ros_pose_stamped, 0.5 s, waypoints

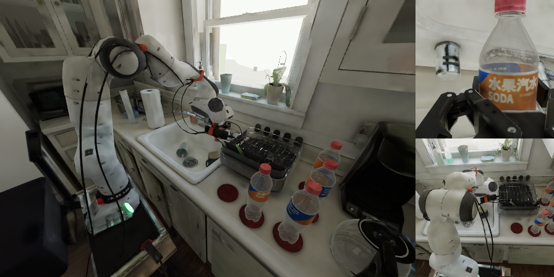R 660 -22 99, 59 40 -70, -46 88 11, 65. Camera 0 -594 563, 58 61 -54, 73 -69 0
pose: {position: {x: 0.6601, y: -0.0217, z: 0.0989}, orientation: {x: -0.201, y: 0.900, z: 0.142, w: 0.360}}
gripper: {position: 0.0650}

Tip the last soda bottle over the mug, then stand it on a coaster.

pose: {position: {x: 0.6511, y: -0.0155, z: 0.0567}, orientation: {x: -0.192, y: 0.896, z: 0.139, w: 0.375}}
gripper: {position: 0.0257}
